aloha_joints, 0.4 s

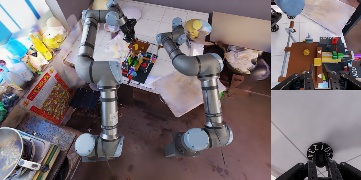R joints -83 -150 -48 -65 77 -119, 890 -392 21, 15 -21 -97, 81 58 0, 23. L joints -94 -139 -35 -107 64 116, 743 11 232, -21 -42 -88, -89 46 -1, 30. Camera -122 18 1068, 47 0 -89, -4 -100 -2
[-1.633, -2.433, -0.614, -1.873, 1.120, 2.030, 0.34, -1.441, -2.619, -0.833, -1.134, 1.341, -2.084, 0.26]

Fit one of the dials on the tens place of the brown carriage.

[-1.633, -2.433, -0.614, -1.873, 1.120, 2.030, 0.34, -1.441, -2.592, -0.812, -1.181, 1.341, -2.085, 0.00]
